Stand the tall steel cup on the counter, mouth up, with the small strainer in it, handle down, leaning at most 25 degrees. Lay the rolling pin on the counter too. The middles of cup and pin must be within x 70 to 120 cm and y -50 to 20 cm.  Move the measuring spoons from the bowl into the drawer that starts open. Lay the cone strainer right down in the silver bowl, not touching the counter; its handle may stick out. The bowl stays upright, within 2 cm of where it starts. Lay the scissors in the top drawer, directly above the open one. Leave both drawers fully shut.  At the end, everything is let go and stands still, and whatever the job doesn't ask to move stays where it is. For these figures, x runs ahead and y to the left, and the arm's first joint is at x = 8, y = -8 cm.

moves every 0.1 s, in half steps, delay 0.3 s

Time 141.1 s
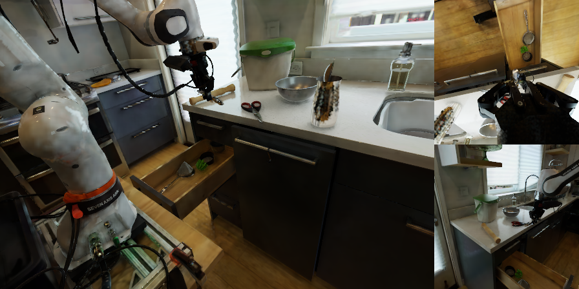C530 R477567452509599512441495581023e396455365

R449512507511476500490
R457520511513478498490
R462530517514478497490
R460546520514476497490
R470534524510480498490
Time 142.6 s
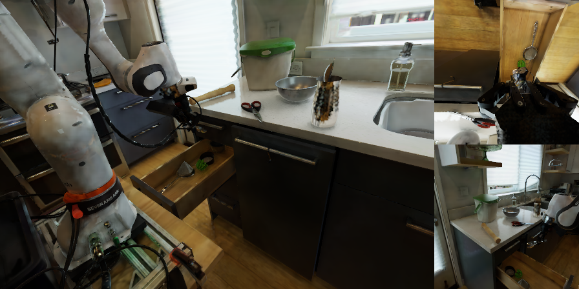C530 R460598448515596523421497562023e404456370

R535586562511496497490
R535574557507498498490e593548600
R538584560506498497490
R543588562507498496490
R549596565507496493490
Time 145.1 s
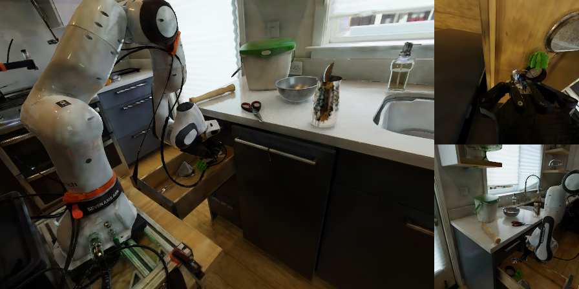C530 R476649473519592534417496556023e447496416

R536530526498500493490
R535526521498500493490e495532523
R532522519498500493490
R532520519498500493490
R533518517500500494490
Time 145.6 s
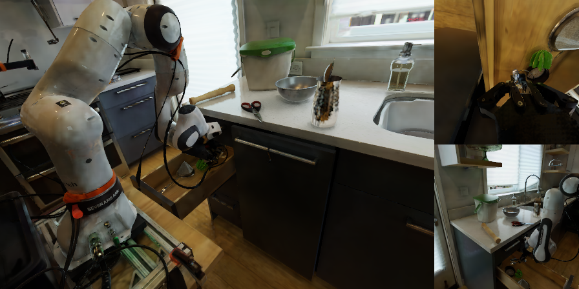C530 R477652475519592535417496556023e447499418

R533518517500500494490
R529516516
R520512513
R512506511
R504502504
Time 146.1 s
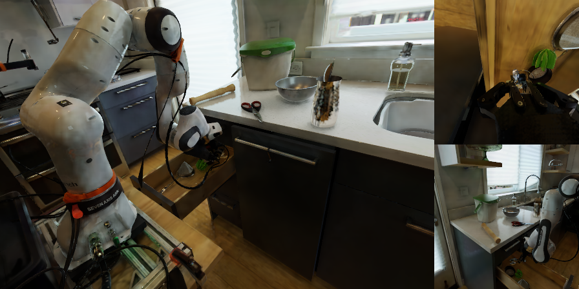C530 R479653476521592534417498556023e447501419

R501498501
R500496497
R498496496
R498496496
R498496496
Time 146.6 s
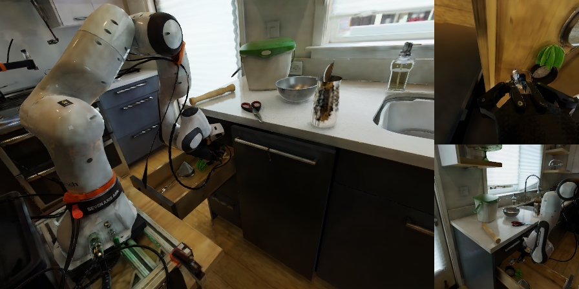C530 R481655477522591535417498556023e447503420

R497496497
R497496497
R497496497
R497496497
R497496497
R497496497
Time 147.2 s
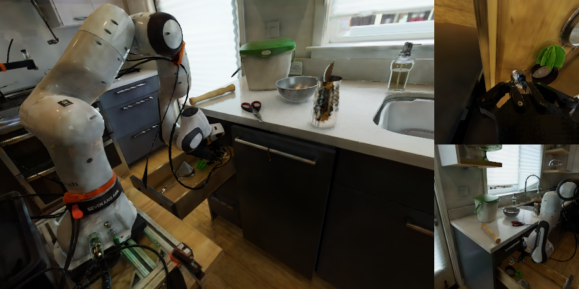C530 R481654477522591535417499556023e447503420

R497496497
R496496496
R496496496
R497498497
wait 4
R496512504
R496520507
R495528509
R497532509
R500538508
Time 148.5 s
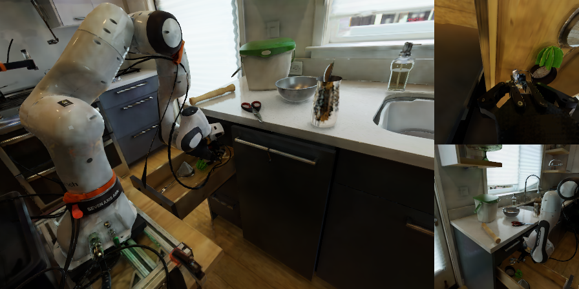C530 R480654477521592534417498556023e447502420

R503536511
R506538514
R508538515
R508536515
R508530515
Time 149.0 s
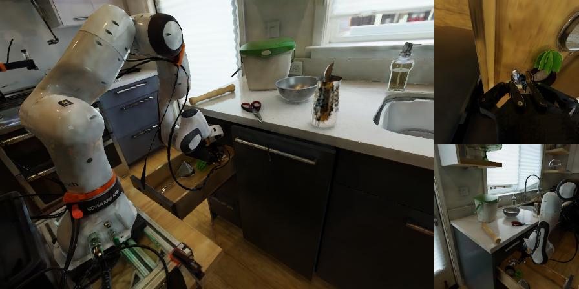C530 R479657476520592533417498556023e448504421

R508524515
R508520515
R508516515
R508514512
R506510508
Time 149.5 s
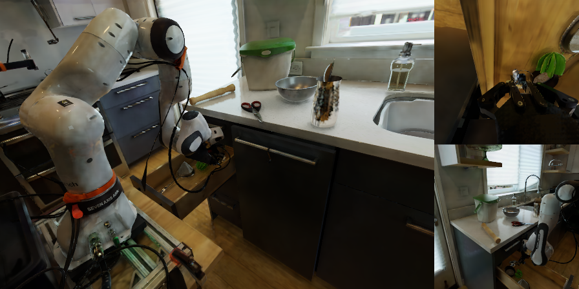C530 R479660476520592533417498556023e448507422

R504506504
R504502501
R504498498
R503496497
R503496497
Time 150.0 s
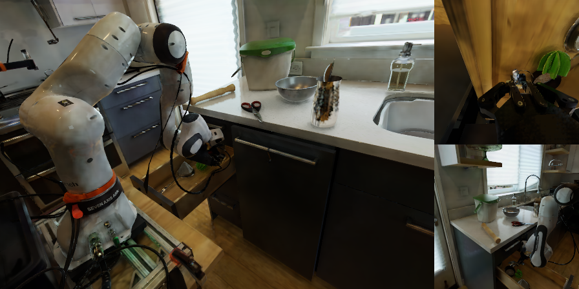C530 R479662478521591535417498556023e448509423

R501496496
R500496497
R500496497
hold
hold
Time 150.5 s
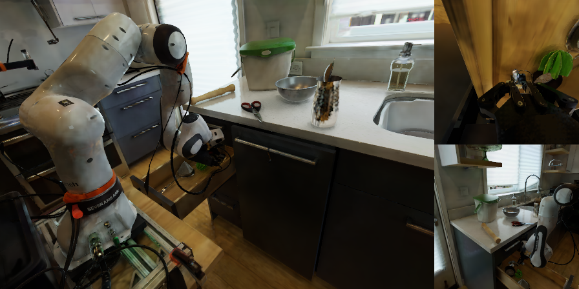C530 R480662478522591535417498556023e448509423

hold
hold
R499496499
R499496499
R499498499
R497498497
R497498497
R497500497
R497500497
R497500497499500501514
R497500497499500501511
R497500500499500501511
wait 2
R497504497
R499504499
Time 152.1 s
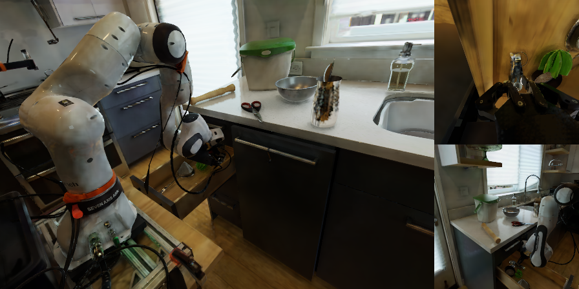C530 R480661478522591535417499556034e448509423

hold
hold
hold
hold
R497478494
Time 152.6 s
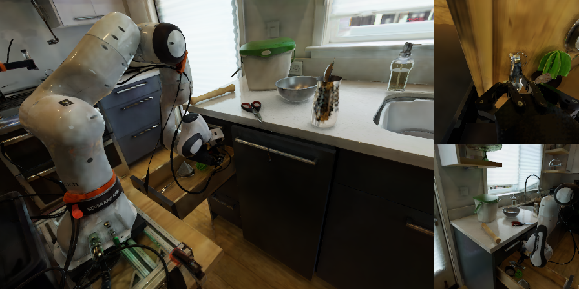C530 R480661478521592534417498556034e448507422

R492454488
R481418474
R467388462497502503500
R444392451495502509500
R423406448491502516500
R412426448489500520500
R403448451487500523500
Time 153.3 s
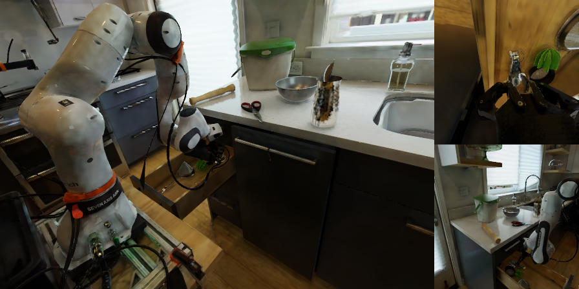C530 R478651475521592534417499555034e445499419

R402466453487500526500
R404476457485502527500
R435484470492502520500
R437486474491502519500
R430488473489502520500
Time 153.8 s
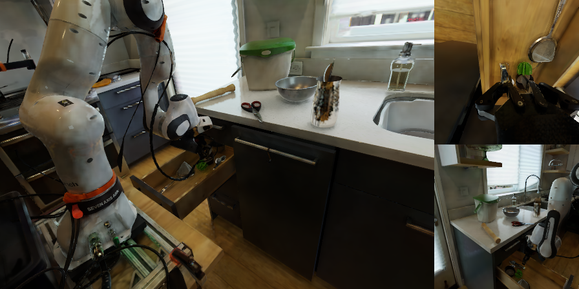C530 R460642466507597524417492555034e439484412

R415490470488502524500
R437488482494502519500
R437494482492502514506
R436500481489504515506
R419506479486504515505
